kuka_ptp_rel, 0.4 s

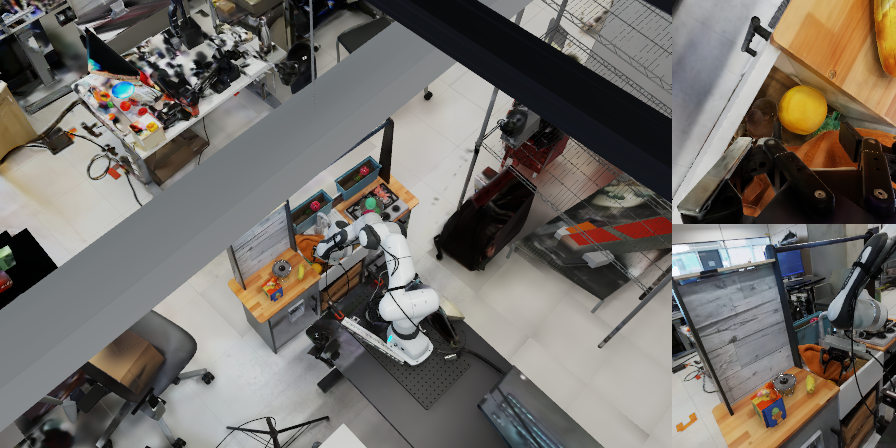R joints -27 68 21 -99 3 167 35, 617 -11 155, 12 33 -94, 82 50 28, 60. Camera -612 942 3153, 39 -34 -86, -64 -76 1

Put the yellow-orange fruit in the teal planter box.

PTP_REL {A1 -0.07, A2 -0.04, A3 0.08, A4 -0.04, A5 -0.15, A6 -0.02, A7 0.12}
GRIP(60.7)
